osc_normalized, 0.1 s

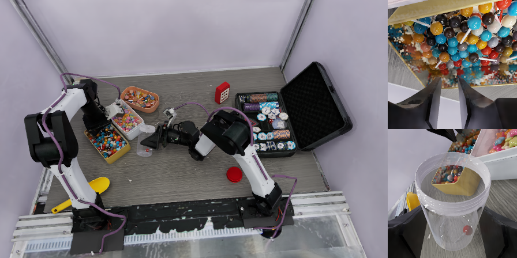R 293 134 79, 29 96 2, 69 -20 -70, 64. L 359 361 69, 6 2 -100, -90 -43 -6, 24. Camera -194 -40 894, 54 -2 -84, -7 -100 -2

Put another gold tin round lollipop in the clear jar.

[0.000, 0.000, 0.000, 0.000, 0.000, 0.000, 0.51, 0.000, 0.000, 0.000, -0.004, -0.002, 0.005, 0.47]
